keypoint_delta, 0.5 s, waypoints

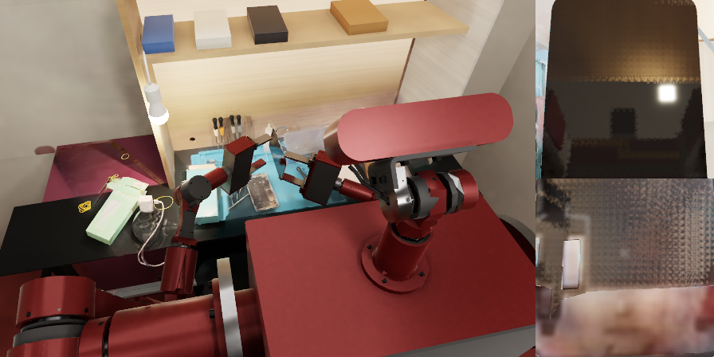R 54 787 770, -93 -14 33, -16 99 -4, 77. L -13 776 823, 68 14 72, 17 -98 3, 92. Camera 962, 0 74 68, 100 0 0

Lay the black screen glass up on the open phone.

R500497502498514499503485501 L509501503503498498500506498
